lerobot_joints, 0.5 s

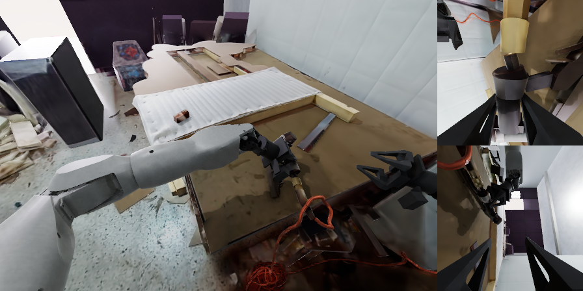R joints -61 -99 87 110 29 40 -35, 470 -379 176, 52 86 0, 0 0 100, 61. L joints 67 27 -80 -96 -21 -21 36, 545 -199 88, 4 -82 -58, -1 58 -82, 40. Torso joints -270. Base. Camera 156 58 545, 72 0 -70, 0 -100 0
{"right_j1.pos": -60.9, "right_j2.pos": -99.0, "right_j3.pos": 87.1, "right_j4.pos": 110.1, "right_j5.pos": 29.4, "right_j6.pos": 40.4, "right_j7.pos": -35.2, "right_grip.pos": 67, "left_j1.pos": 66.9, "left_j2.pos": 27.2, "left_j3.pos": -80.3, "left_j4.pos": -96.0, "left_j5.pos": -21.1, "left_j6.pos": -20.7, "left_j7.pos": 35.8, "left_grip.pos": 45, "t1.pos": -270.3, "forward.pos": 0.0, "left.pos": 0.0, "turn_left.pos": 0.0}

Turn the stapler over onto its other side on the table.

{"right_j1.pos": -60.9, "right_j2.pos": -100.4, "right_j3.pos": 87.2, "right_j4.pos": 110.7, "right_j5.pos": 29.0, "right_j6.pos": 39.9, "right_j7.pos": -35.6, "right_grip.pos": 69, "left_j1.pos": 72.6, "left_j2.pos": 17.7, "left_j3.pos": -83.9, "left_j4.pos": -89.4, "left_j5.pos": -17.2, "left_j6.pos": -16.3, "left_j7.pos": 55.6, "left_grip.pos": 0, "t1.pos": -270.3, "forward.pos": 0.0, "left.pos": 0.0, "turn_left.pos": 0.0}
